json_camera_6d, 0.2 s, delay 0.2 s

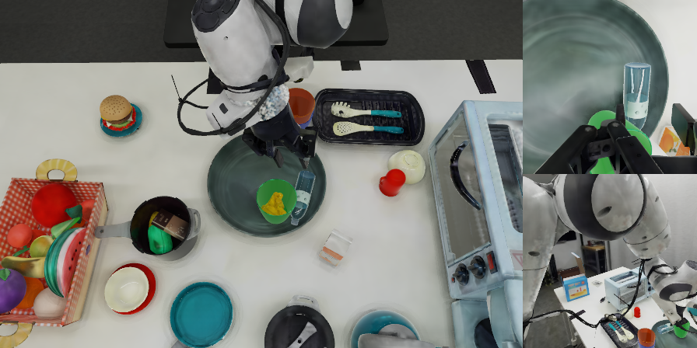R 59 -24 729, 34 53 78, 90 6 -43, 48. Camera 756, -1 -45 -89
{"arm": {"position": [0.059, -0.024, 0.729], "rotation": [0.274, -0.847, 0.455, 0.901, 0.060, -0.430], "gripper": 0.048}}

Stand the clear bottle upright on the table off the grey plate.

{"arm": {"position": [0.075, -0.003, 0.767], "rotation": [0.287, -0.843, 0.454, 0.898, 0.072, -0.434], "gripper": 0.047}}
